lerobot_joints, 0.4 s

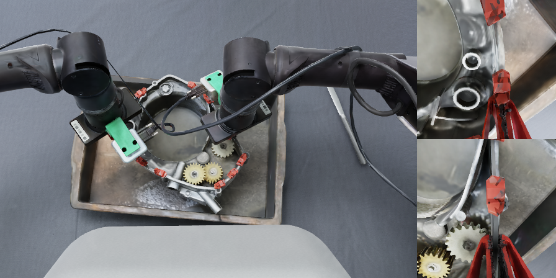R joints 33 162 -76 -7 -90 59, 412 -73 145, -3 0 -100, 47 -88 -2, 4. L joints -33 153 -75 6 87 66, 423 141 137, -6 -2 -100, -58 82 2, 5. Camera 147 7 885, 33 -5 -94, -3 -100 4
{"right_j1.pos": 33.3, "right_j2.pos": 161.5, "right_j3.pos": -76.3, "right_j4.pos": -7.5, "right_j5.pos": -90.0, "right_j6.pos": 58.6, "right_grip.pos": 4, "left_j1.pos": -32.7, "left_j2.pos": 152.9, "left_j3.pos": -75.1, "left_j4.pos": 6.4, "left_j5.pos": 87.3, "left_j6.pos": 66.4, "left_grip.pos": 5}

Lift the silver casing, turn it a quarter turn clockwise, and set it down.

{"right_j1.pos": 33.3, "right_j2.pos": 157.7, "right_j3.pos": -63.8, "right_j4.pos": -6.9, "right_j5.pos": -90.6, "right_j6.pos": 98.0, "right_grip.pos": 0, "left_j1.pos": -35.1, "left_j2.pos": 165.1, "left_j3.pos": -96.2, "left_j4.pos": 4.8, "left_j5.pos": 87.8, "left_j6.pos": 106.1, "left_grip.pos": 0}
